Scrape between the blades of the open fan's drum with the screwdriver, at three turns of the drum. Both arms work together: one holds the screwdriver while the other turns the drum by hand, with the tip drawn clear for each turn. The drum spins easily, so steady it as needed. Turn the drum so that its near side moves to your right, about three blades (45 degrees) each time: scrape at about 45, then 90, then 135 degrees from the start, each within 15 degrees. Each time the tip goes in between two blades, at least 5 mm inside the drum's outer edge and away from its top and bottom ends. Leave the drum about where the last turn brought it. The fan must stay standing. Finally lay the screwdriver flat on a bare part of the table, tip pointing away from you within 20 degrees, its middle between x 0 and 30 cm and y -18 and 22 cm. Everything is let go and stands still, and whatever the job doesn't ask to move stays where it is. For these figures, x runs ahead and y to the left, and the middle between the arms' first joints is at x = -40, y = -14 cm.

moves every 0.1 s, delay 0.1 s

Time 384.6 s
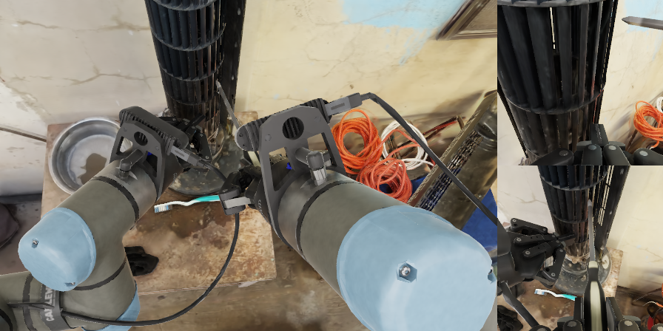C571 R511616290478582553592500538023 L491643319544550575586500450000

R514478470
R513478471
R513478471
R515475466
R516473463
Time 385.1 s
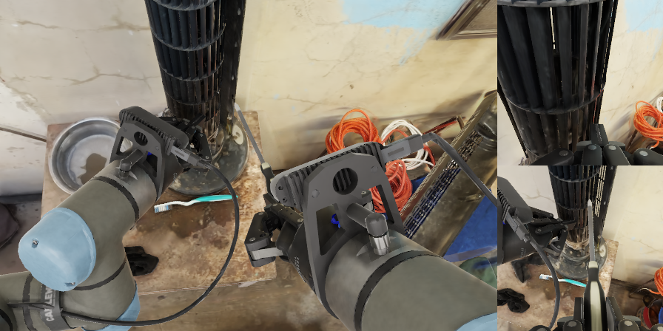C571 R518606276478582553592500538023 L491643319544550575586500450000

R511480475
R504491490
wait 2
L501500497
L501500495500501500500
L493494492500503500500
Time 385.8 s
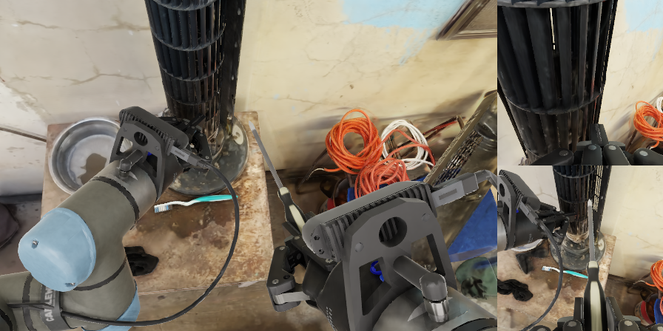C571 R521600268478582553592500538023 L491643318544550575586500449000

L485487490500504500500
L470475485500506500500
L463468480500508500500
L455462478500509500540
L456461477500509500540
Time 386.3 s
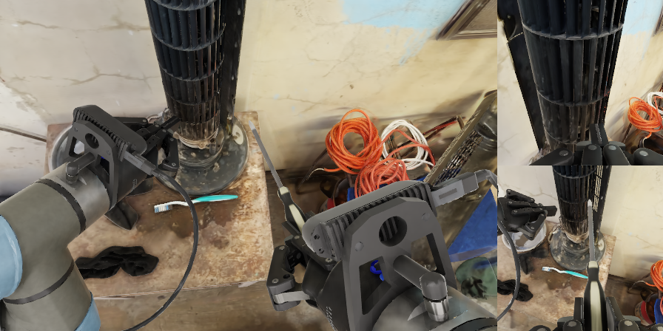C571 R521600268478582553592500538023 L480634312550550571581500442001

L455461478500509500540
L456461479500509500540
L462467482500508500540
L469472485500506500540
L484486492500504500531
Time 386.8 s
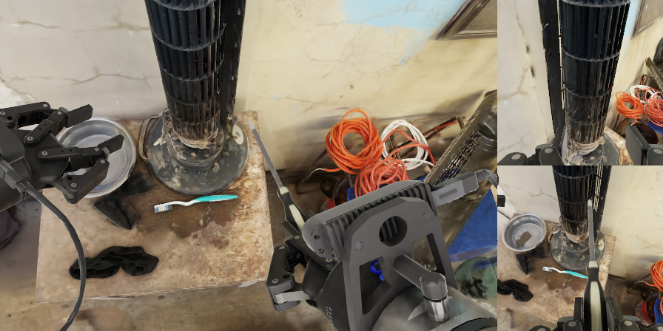C571 R521600268478582553592500538023 L461617303559550563573500431063

L493494497500501500518
L500501500500500500505
hold
hold
hold
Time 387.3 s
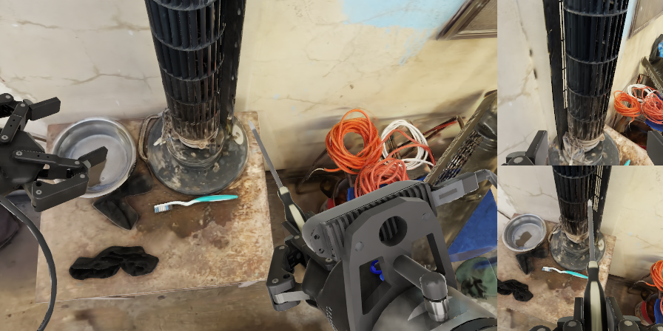C571 R521600268478582553592500538023 L458614302561550562571500430088

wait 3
R497504502
R487516505499502500490
R475535509499505499490
R465556512499508499490
R460573515499510499490
R461589515499512499490
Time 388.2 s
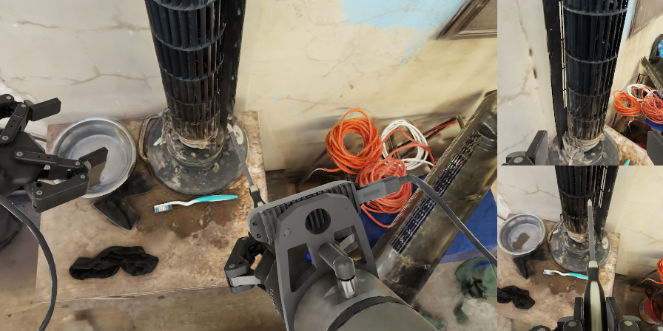C571 R511614271482582554595500532023 L458614301561550562571500430088

R466601513499514499490
R476610510500514499490
R487613507500514499490
R500612504501514499490
R511606501501514500490
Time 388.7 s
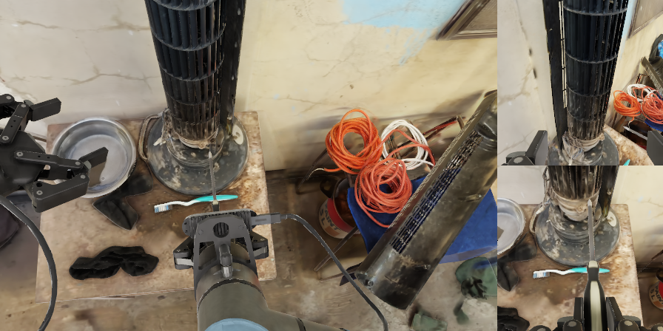C571 R499661277494583556599500510023 L458614301561550562571500430088

R520595498502513500490
R525582497502511500490
R525565496502509499490
R523548496501507499490
R515528497501504499490
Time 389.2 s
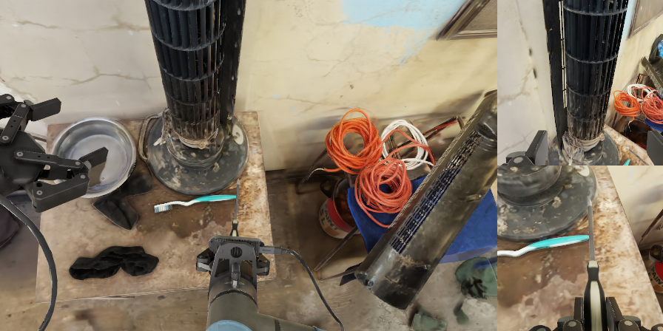C571 R508699276505581558600500492023 L458614301561550562571500430088

R508512499
R502503499
hold
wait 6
R500505500
R500510500
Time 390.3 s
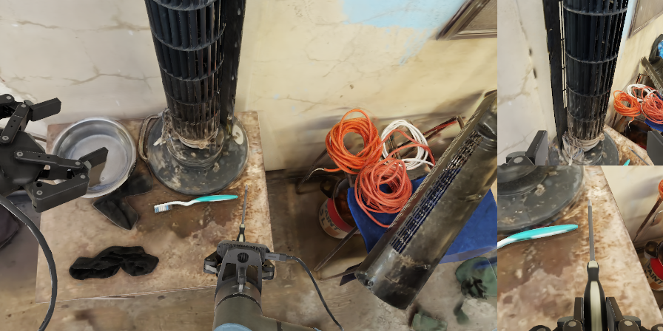C571 R511704276507581558599500489023 L458614301561550562571500430088

R500514500
R499513500
R499511501
R499509501
R499506501
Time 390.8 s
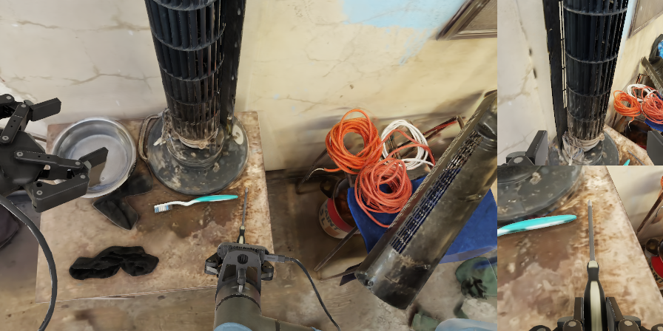C571 R511710275507581558599499489023 L458614301561550562571500430088

R499504500
R499502500500500501514
R499501500500500501511
R500500500500500500511
R500500500
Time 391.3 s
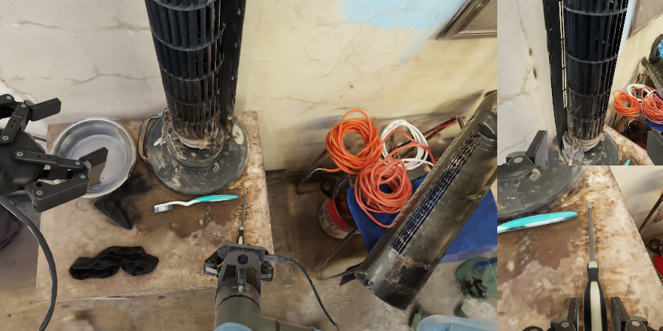C571 R511711275506581559599500489033 L458614301561550562571500430088

hold
R498499501
hold
hold
hold
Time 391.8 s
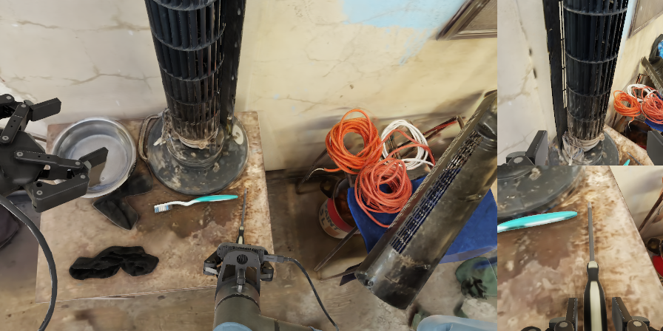C571 R511711276507581558599500489034 L458614301561550562571500430088

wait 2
R500494497
R500487494
R499472487500500500506
R499463483500500500506
R498454479500500501532
R498453478500500500526
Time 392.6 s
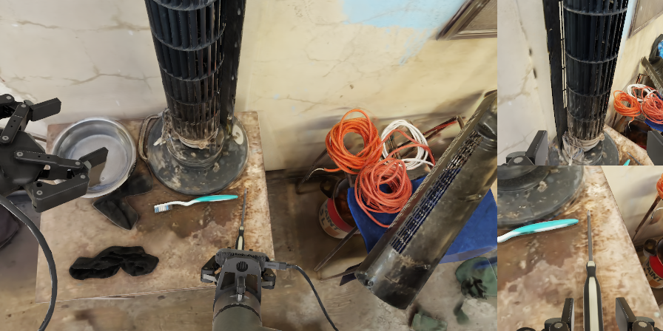C571 R510701271506581558599500489041 L458614301561550562571500430088

R499458480500500500540
R499464483500500500532
R500481491500500500520
R500492496500500500507
hold
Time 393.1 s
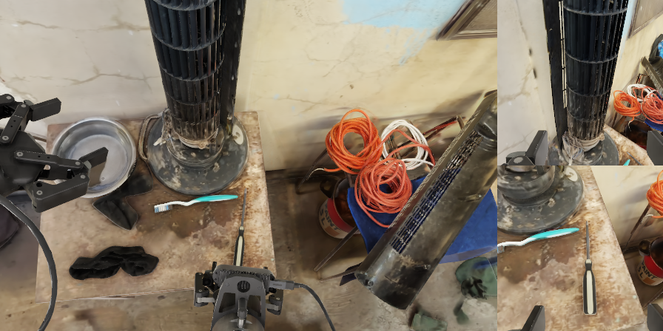C571 R509685264506581558599500489088 L458614301561550562571500430088

hold
hold
hold
hold
hold
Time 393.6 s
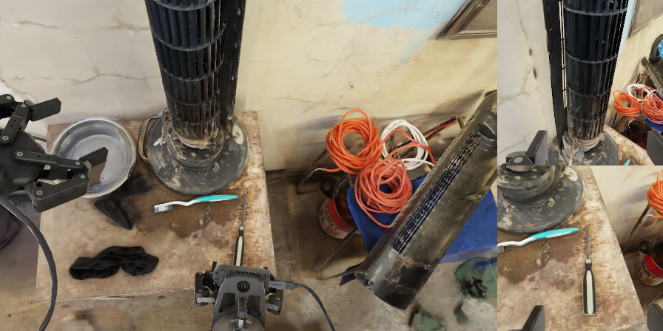C571 R509685264506581558599500489088 L458614301561550562571500430088

hold
hold
hold
hold
hold
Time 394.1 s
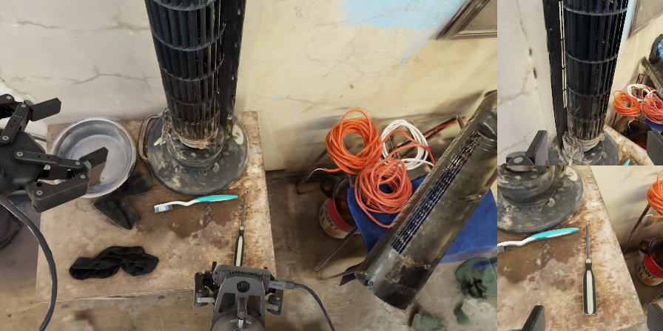C571 R509685264506581558599500489088 L458614301561550562571500430088

hold
hold
